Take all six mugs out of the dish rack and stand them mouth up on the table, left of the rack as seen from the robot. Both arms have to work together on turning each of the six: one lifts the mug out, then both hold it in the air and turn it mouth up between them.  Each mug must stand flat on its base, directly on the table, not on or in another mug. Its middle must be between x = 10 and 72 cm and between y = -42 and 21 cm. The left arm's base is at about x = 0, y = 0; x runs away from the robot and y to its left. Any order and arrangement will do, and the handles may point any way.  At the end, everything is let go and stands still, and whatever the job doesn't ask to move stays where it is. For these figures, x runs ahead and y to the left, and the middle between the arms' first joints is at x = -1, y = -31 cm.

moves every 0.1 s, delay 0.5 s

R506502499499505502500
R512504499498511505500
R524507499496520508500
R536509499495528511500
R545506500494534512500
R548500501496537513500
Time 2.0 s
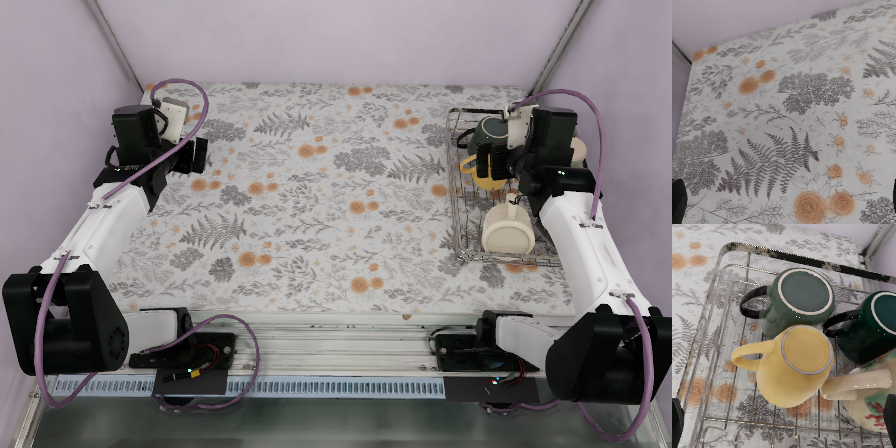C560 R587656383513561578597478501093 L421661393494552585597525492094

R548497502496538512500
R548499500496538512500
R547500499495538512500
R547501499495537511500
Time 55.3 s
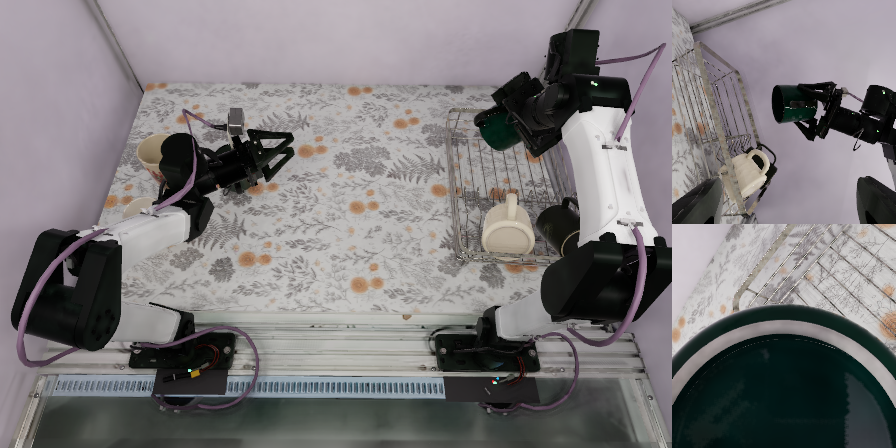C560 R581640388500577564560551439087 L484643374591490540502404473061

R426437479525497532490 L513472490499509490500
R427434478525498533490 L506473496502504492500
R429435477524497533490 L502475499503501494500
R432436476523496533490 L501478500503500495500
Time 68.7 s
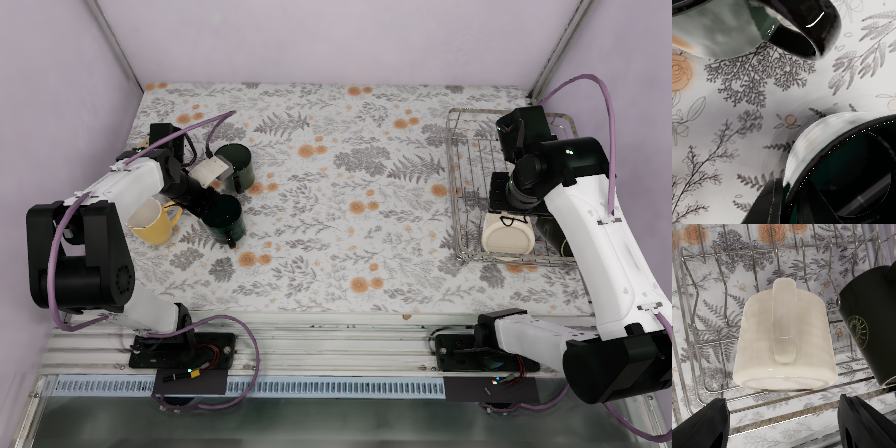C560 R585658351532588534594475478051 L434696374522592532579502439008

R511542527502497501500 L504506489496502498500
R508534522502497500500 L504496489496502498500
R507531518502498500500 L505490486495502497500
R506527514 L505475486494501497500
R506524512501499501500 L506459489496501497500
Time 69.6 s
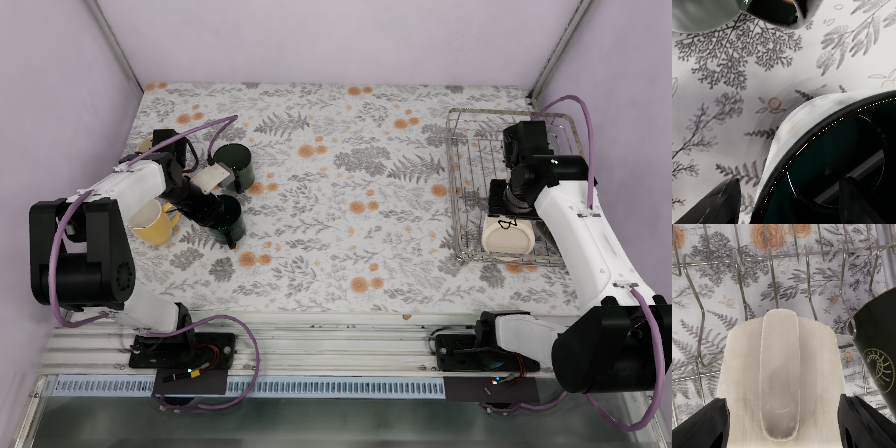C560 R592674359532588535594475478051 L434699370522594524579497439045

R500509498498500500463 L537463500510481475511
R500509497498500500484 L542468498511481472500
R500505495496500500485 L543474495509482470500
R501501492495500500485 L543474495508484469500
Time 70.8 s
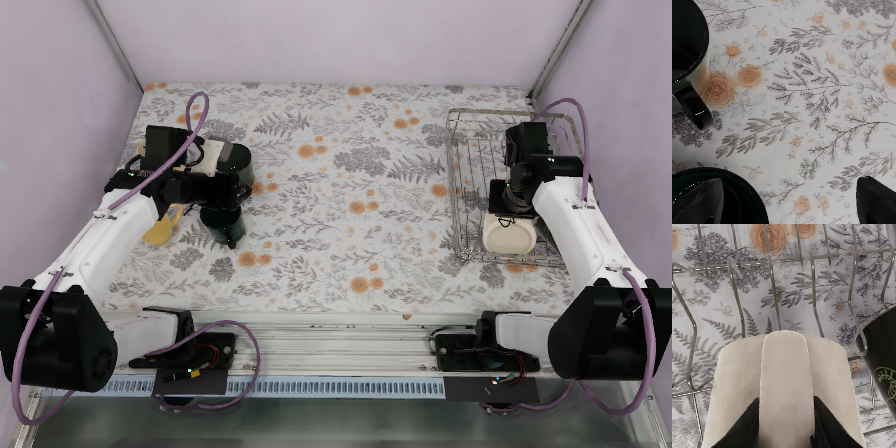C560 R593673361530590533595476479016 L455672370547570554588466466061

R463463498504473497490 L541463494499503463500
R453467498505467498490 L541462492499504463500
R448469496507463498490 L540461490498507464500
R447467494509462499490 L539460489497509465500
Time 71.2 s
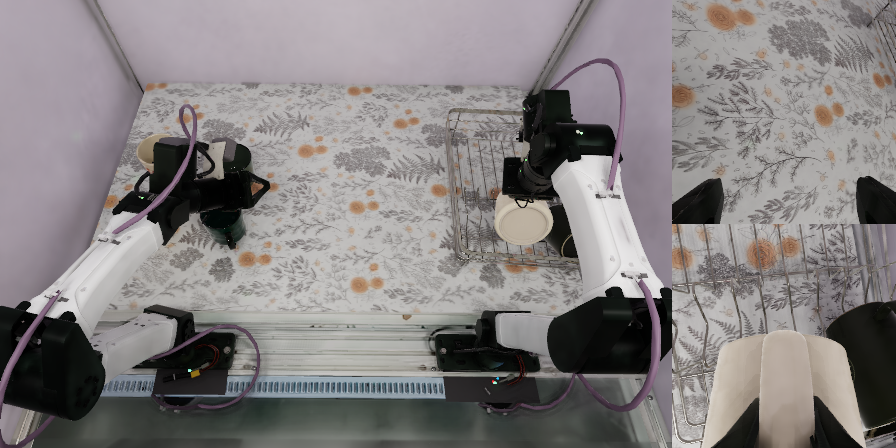C560 R592655360530589535595475481016 L465667368561553559577442472061

R446464494511462500490 L537460489496511466500
R446462494511462500490 L537462489494513467500
R445463495511462500490 L536464486493515468500
R444464495511462501490 L535464485492516469500
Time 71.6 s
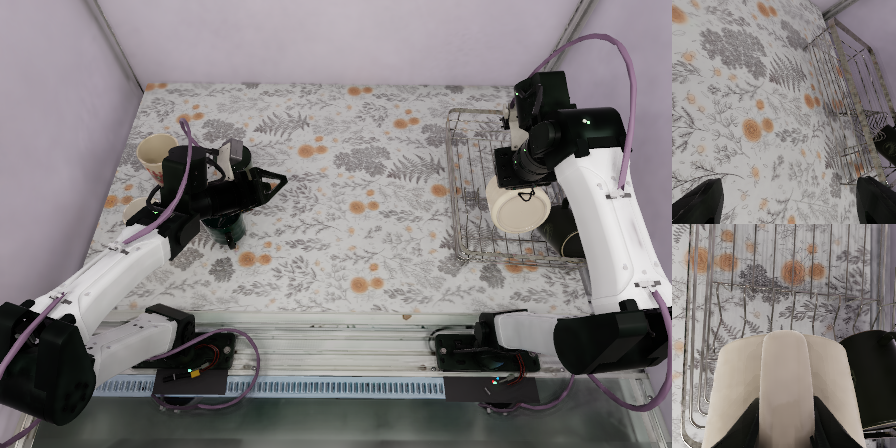C560 R580648360520588542596474509016 L476663366575535556556421475061

R444465495510461501490 L534465483492518471500
R443466496510461501490 L533465482491520473500
R441467497510461501490 L532466482491521475500
R440468496509460501490 L531466482491521476500
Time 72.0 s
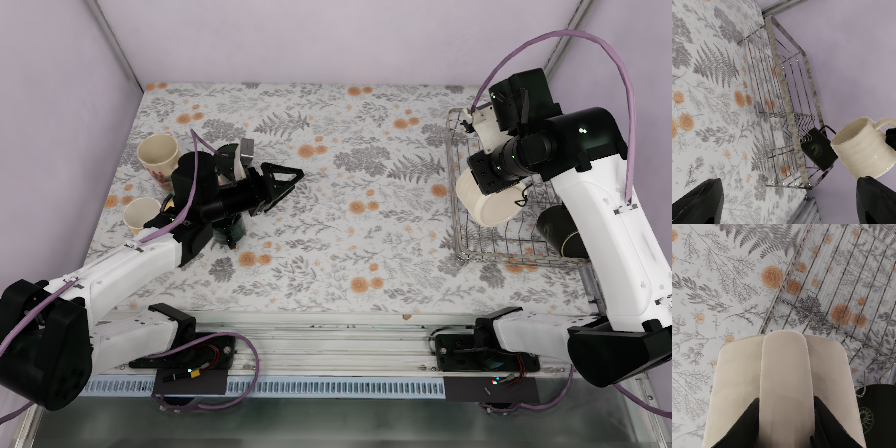C560 R564641358502586551586472543016 L487657365586516548529407479061

R440467494509460502490 L529471486492518480500
R440466494509460503490 L526475491495515484500
R442467493509461504490 L517474494499510488500
R444467492509463504490 L510473495503507491500
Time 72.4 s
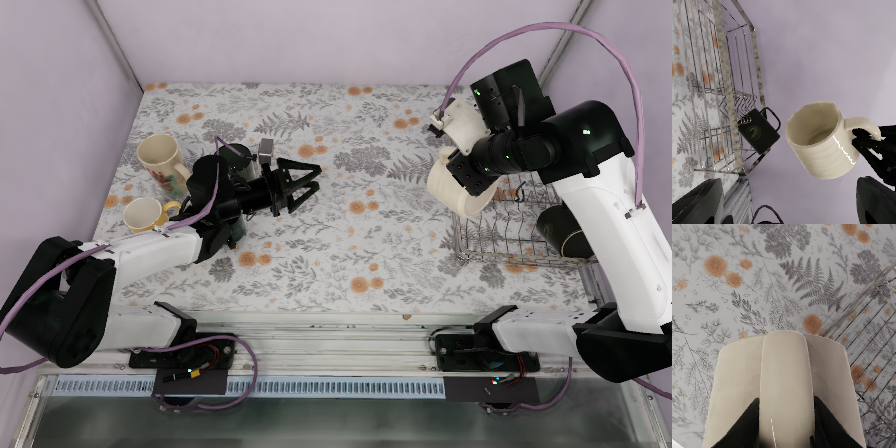C560 R548633355483583553564469570016 L497654363594501534504401490061

R452469495509470505490 L504474495504505493500
R459471497509477505490 L503476496505504495500
R472477498507485506490 L503479496505503496500
R483481498506491506490 L503481497505503496500
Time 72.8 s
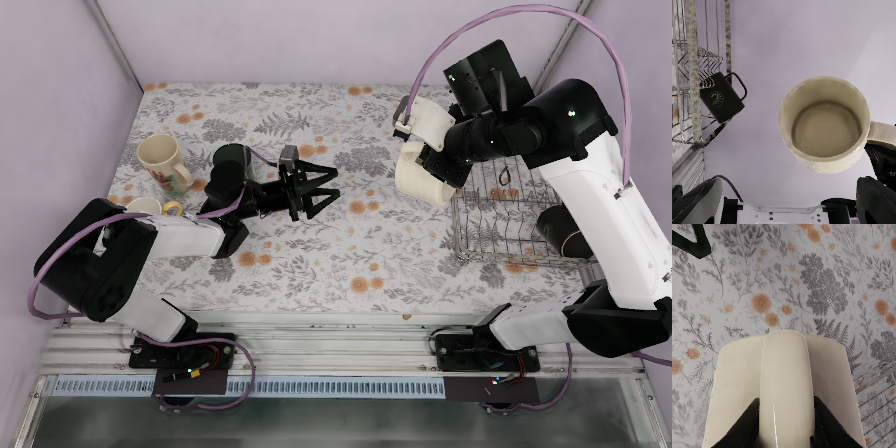C560 R532627354465582546535466587016 L505654361597492522491400504061

R489483498505494506490 L503482497504502497500
R491483498505496506490 L503482497504502497500
R491483499505496506490 L503483498504502497500
R490483500505496506490 L503483497504502497500
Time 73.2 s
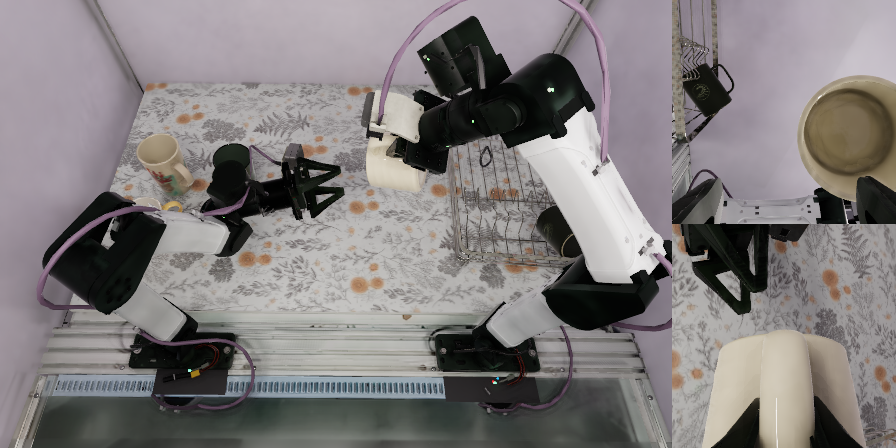C560 R521623354456580539514463592016 L505652360597489521488401504061

R490483500505497506490 L503483497504502497500
R490484500505497507490 L503483497504502497500
R490484500505497507490 L503483498504502497500
R490484500505497507490 L503483498504502497500
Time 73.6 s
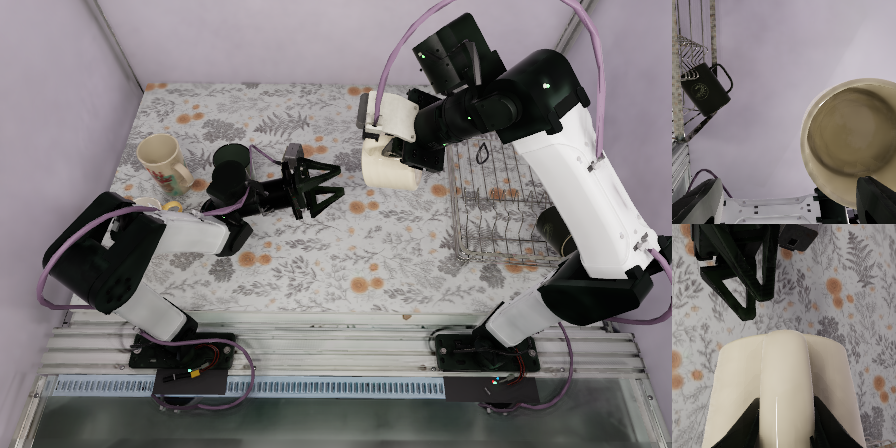C560 R521623354455581538512463592016 L505652360597489520488401504061

R490484500505497507490 L503484497504502497500
R490484500505497507490 L502486497503502497500
R490484500505497507490 L502487497503502497500
R491484501506497507490 L502487497503502498500
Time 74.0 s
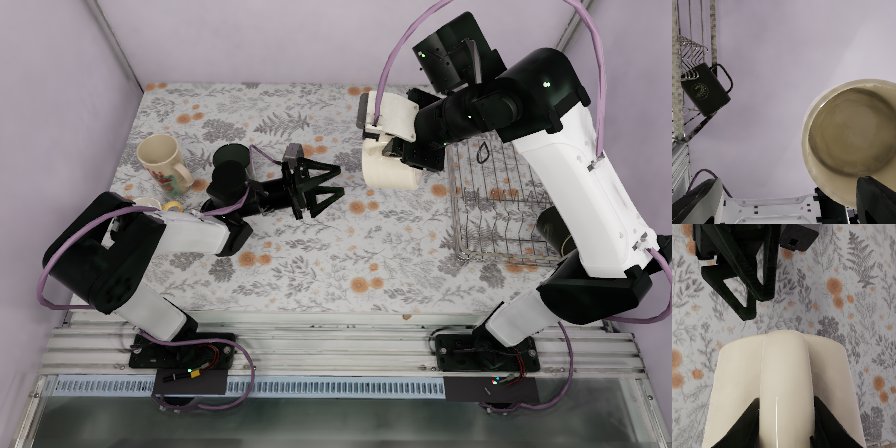C560 R521623354455581538511463592016 L505652360597489520488401503061

R492485501506498506490 L502487497503502498500
R494486501505499505490 L502488497503502498500
R497488500504499504490 L502488497503502498500
R499489500504500503490 L502488497503502498500
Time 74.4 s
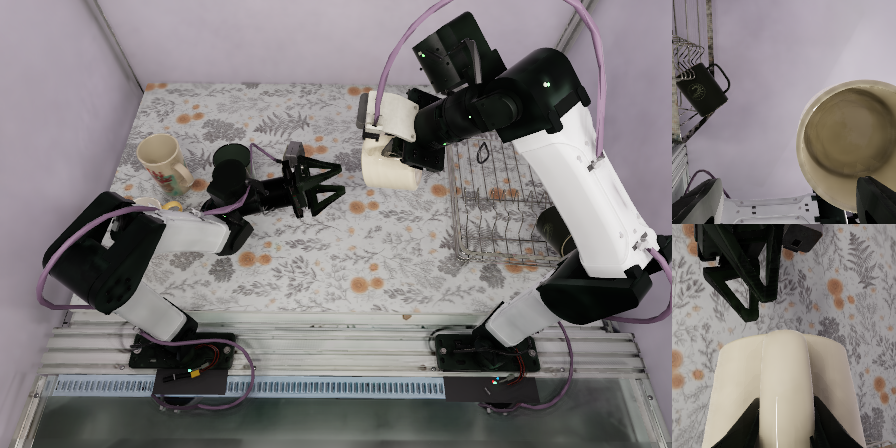C560 R521622353455581537511464592016 L505651360597488520487401503061

R499490501503500503490 L502488497503502498500
R499491501503500503490 L502488497503502498500
R499491501503500503490 L501489498503502498500
R499493501503500503490 L500492498
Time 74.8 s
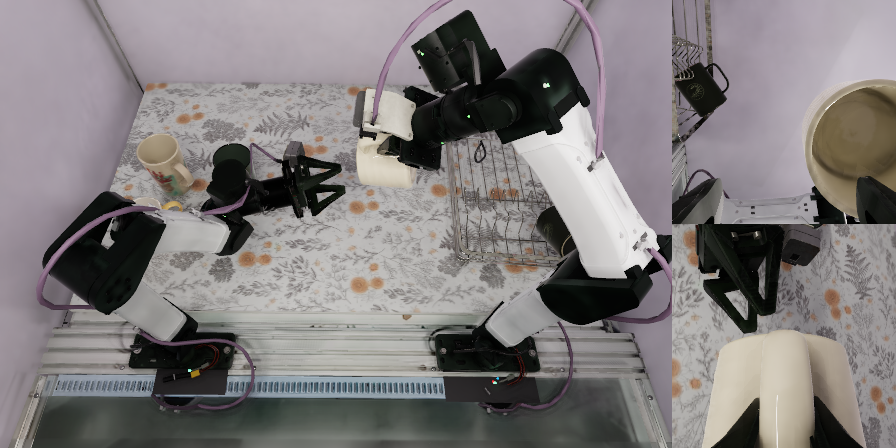C560 R519621354452579538510462592016 L505651360597488520487401503061

R499493501503500503490 L499494498
R499493501503500502490 L499496499
R499493501503500502490 L499496500
R499493500503500502490 L499496500
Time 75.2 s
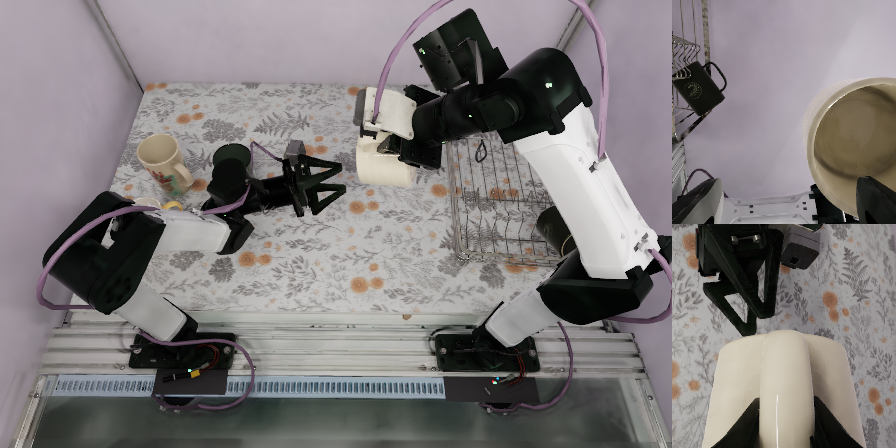C560 R519620354451579538510462592016 L506649360597487519487401502061

R499493500503500502490 L504497502500497501500
R499493501503500502490 L510498504498495503500
R500493501503500502490 L520494504499494504500
R500493501503500502490 L527491505500493504500
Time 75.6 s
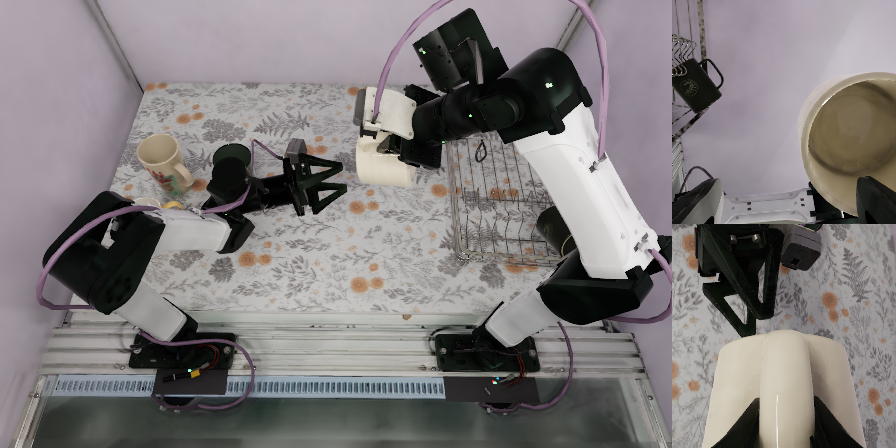C560 R519620353451578538510461592016 L506649360598487517486401501061

R500493501503500502490 L533491509501493503500
R500493501503500502490 L536494513501494502500
R500493501503500502490 L532500515500495502500
R500493501502500502490 L527508515499495503500
R500493501502501502490 L515512512499496503500
R500494501502501502490 L507509509500496503500
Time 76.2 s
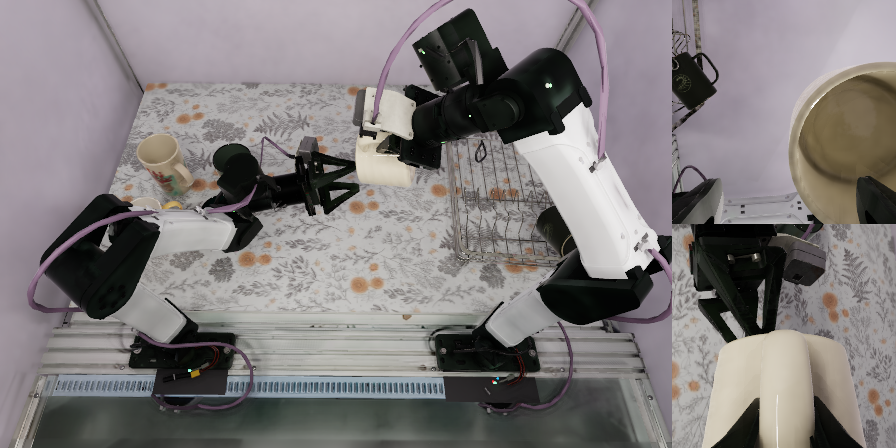C560 R519620353451578538510461592016 L515644357598487516487401501061

R497493501502500503490 L503512508500497504460
R495492502503499505490 L502516507499497506460
R493486502505498512490 L499523507499497514460
R490478504507497520490 L496532505499498522477
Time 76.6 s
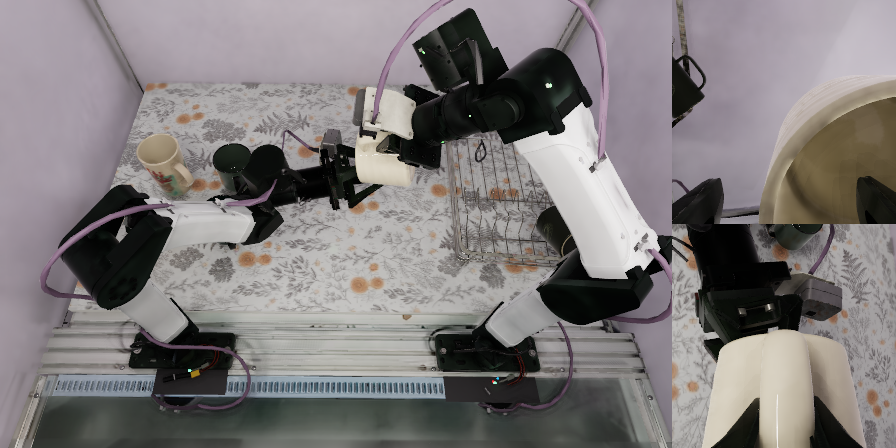C560 R518620354451578539510461591016 L524642359598487516487401501061

R494470502511496533490 L488530503501499534483
R497458501512497547490 L479522500507500541490
R500456498514497554490 L474515499509501548490
R501456497513496556490 L469509498511502550490
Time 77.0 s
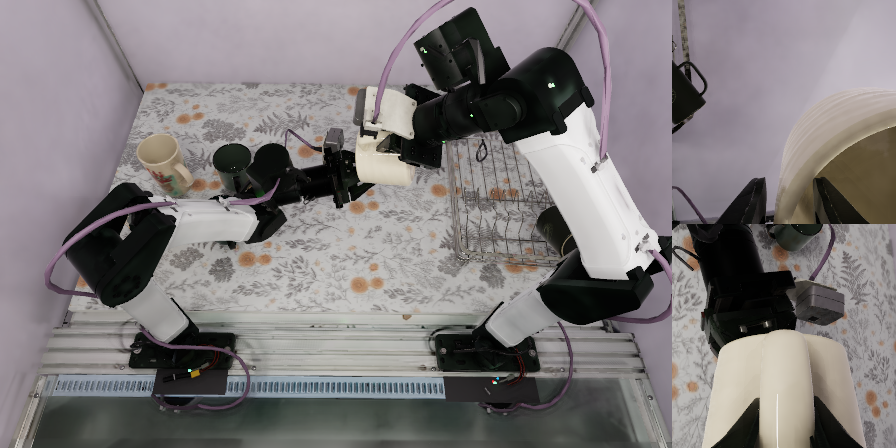C560 R519620353451578538509461592016 L524642360598488518488401500017

R502462499511496555490 L467504500512501551490
R503467500509496554490 L466499501514500552491
R505475501507497553490 L467493502514500551491
R510484501504498551490 L471491503514500550491
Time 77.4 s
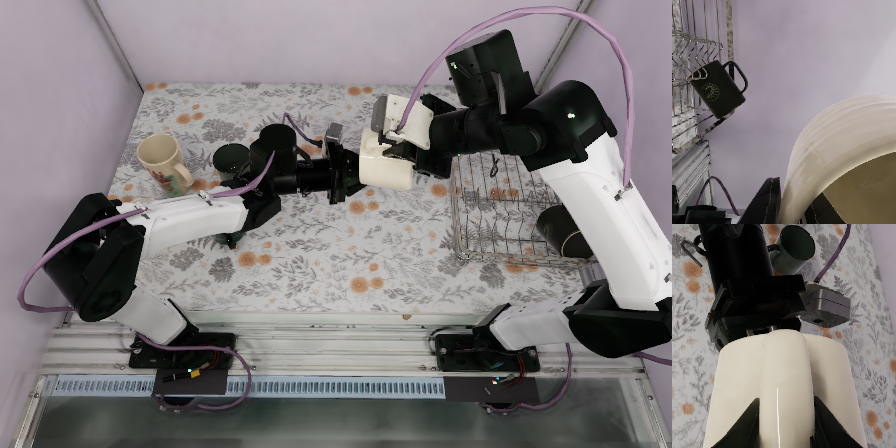C560 R522619351433561542517457589016 L523642360597514518514401499010

R512494502500498547490 L476491502513500545491
R511501503498497544490 L479488502512500542491
R507509505494497535490 L485489503511500532491
R505515507491498527490 L492488504510501523491
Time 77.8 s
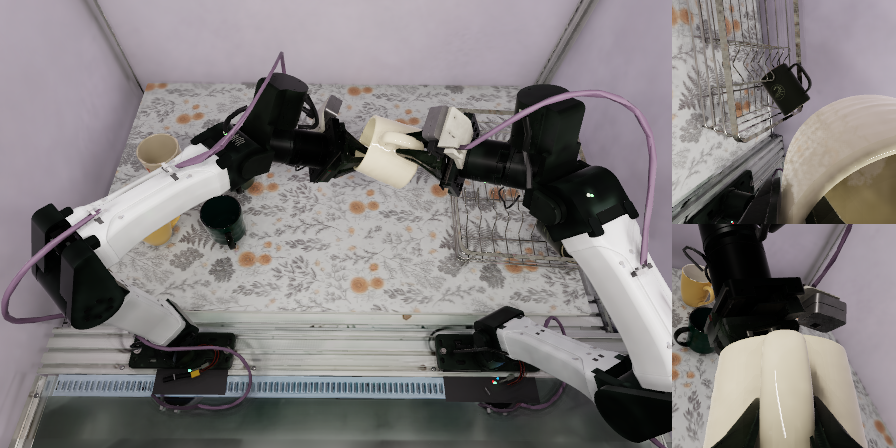C560 R525615350414518547537458583016 L517634361584550521553416488010

R501520508487497515535 L498490503509502511491
R498523509484497507535 L504488505508503503491
R500526504483495503531 L504490506507504499491
R503534502482494499500 L505489506506503497491
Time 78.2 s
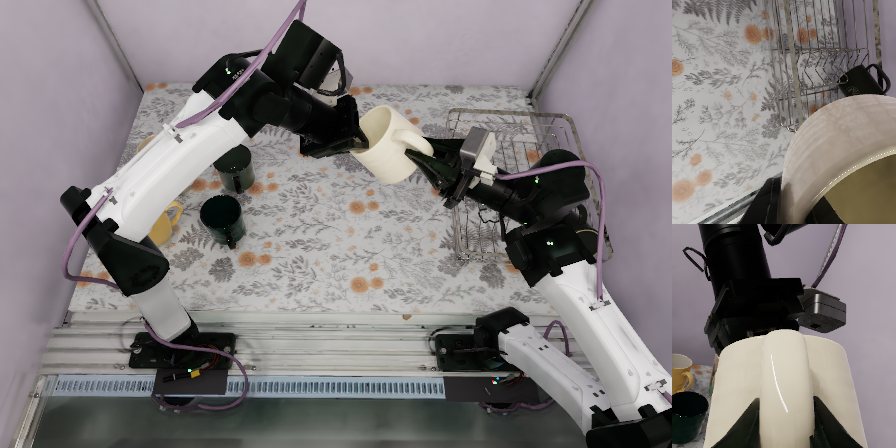C560 R529616349414479547551468580016 L514628362558576528581444482010

R516545499479496497500 L502492510507503498491
R528553498476499496500 L499496515508503499491
R540561504470508495500 L490508526509503502491
R545567510464514496500 L482520534509504506491
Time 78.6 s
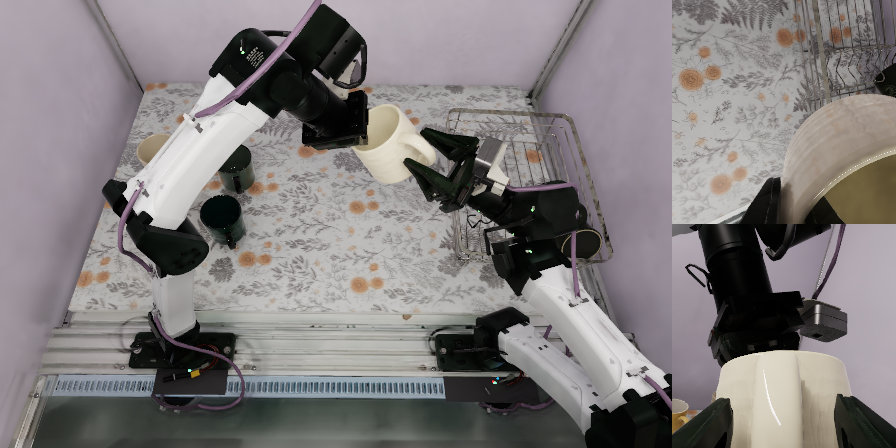C560 R530614348416468544552474581049 L514627362551581530586454479010

R548568517459521496500 L469531546510502509491
R550571521456525497500 L461531551512502510491
R552570523454528499500 L459530553513502510491
R553562518457528499500 L459529552513503511491
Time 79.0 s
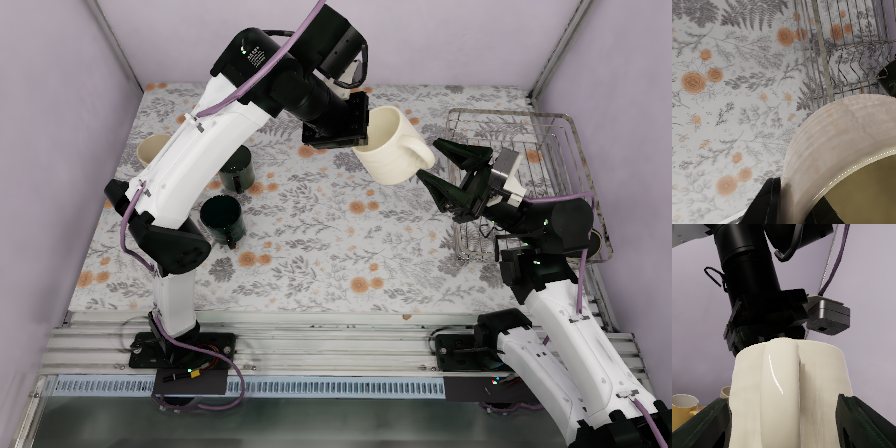C560 R538617343416470546553473580049 L514629363550582529586457474010

R555559512458529499500 L460530553514504512491
R556560509458529499500 L459534553513504513491
R561563508455529500500 L458540555512504515491
R566565506452531500500 L458544556511504517491
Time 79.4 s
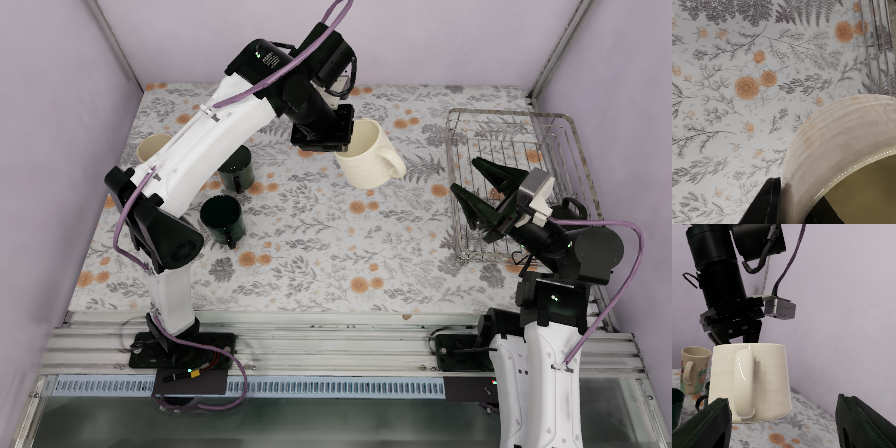C560 R554625344432486572573481565049 L502647375535589528593472475009

R569564502451531501500 L458550558509503517491
R568563498451530502500 L458555556508502518491
R560562492451526503500 L462553549506502516491
R556558488452523504500 L465549543506501514491
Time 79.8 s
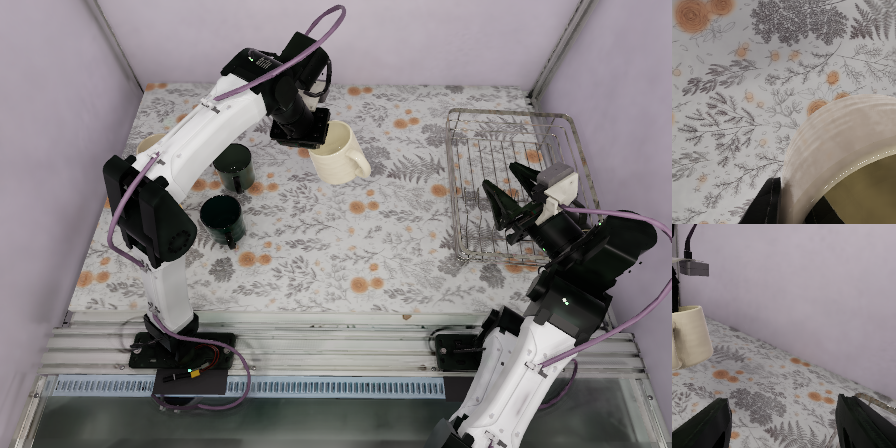C560 R570630348459508591589483542049 L489659388523592533595486472009

R555554486451521505500 L475541531505501509491
R554554484450518508500 L483536522505500506491
R552553483450515511500 L489528513503500503491
R548551482450512513500 L493522508503500502491
